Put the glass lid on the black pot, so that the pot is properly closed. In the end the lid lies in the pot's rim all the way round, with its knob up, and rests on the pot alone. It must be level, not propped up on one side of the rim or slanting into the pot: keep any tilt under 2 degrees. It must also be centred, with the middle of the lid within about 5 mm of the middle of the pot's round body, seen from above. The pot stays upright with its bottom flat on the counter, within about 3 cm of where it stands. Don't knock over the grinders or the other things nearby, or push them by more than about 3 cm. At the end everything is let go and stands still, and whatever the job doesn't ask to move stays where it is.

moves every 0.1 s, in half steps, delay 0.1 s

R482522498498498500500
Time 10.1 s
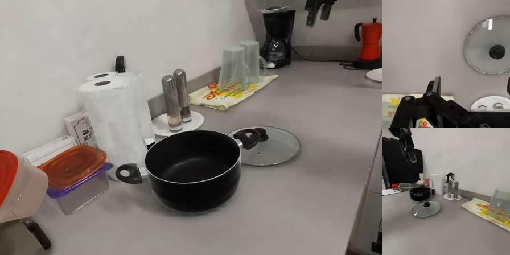C526 R579526431493598518429508430083e648431323

R462544495496498498500
R442566493494496497500
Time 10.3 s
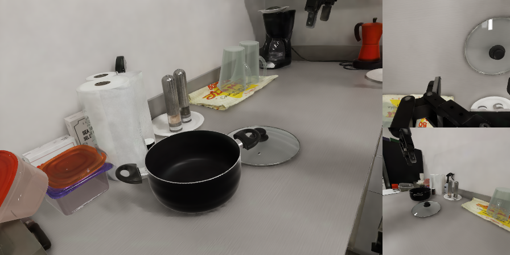C526 R579527430494598517429508430083e647431324

R428578495494496497500
R424582496494498499500
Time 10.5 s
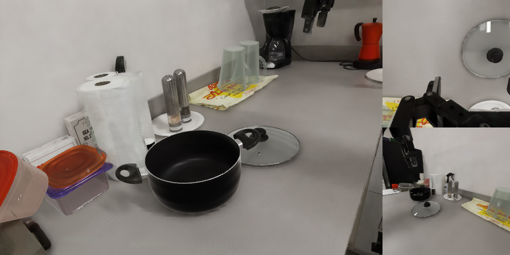C526 R575533429495599515431508428083e644431327

R424580498494498499500
R423576502494498499500
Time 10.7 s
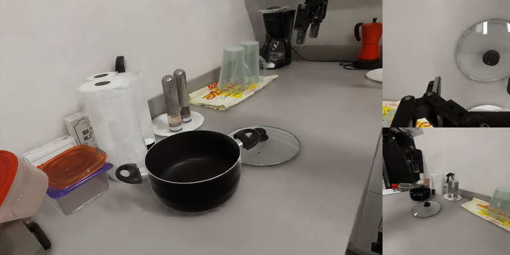C526 R571538428495599514432507427083e641431330

R421574504494500499500
R434554508
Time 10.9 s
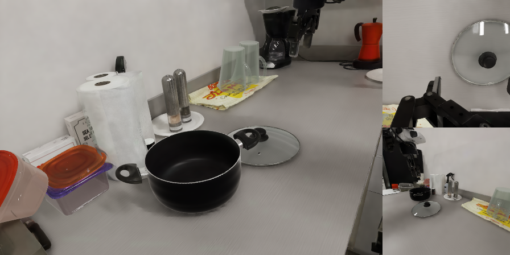C526 R567543427496599512433506426083e636431334

R434556508496500501500
R434560508496500501500
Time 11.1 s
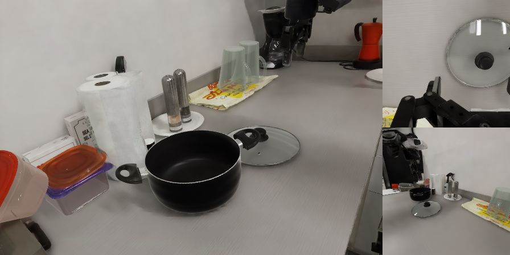C526 R563548427497599511433506426083e632432337

R429568505494498501500
R439556506
